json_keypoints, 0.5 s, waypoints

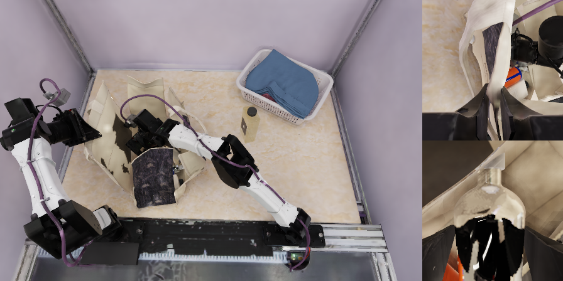R 309 228 34, 21 57 -79, 86 -49 -12, 87. L 254 339 253, 67 -38 -64, -3 -87 48, 12. Camera -159 -41 965, 48 2 -88, 2 -100 -1
{"right": {"points": [283.1, 158.7, 128.7, 262.6, 253.8, 40.5, 354.8, 201.6, 27.4]}, "left": {"points": [173.5, 384.2, 330.3, 253.2, 324.9, 261.1, 254.1, 352.9, 245.6]}}

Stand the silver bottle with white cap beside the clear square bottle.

{"right": {"points": [283.3, 158.3, 128.1, 280.4, 243.0, 37.1, 337.0, 211.0, 29.1]}, "left": {"points": [173.5, 384.1, 330.3, 253.4, 330.0, 258.2, 253.9, 347.5, 248.5]}}
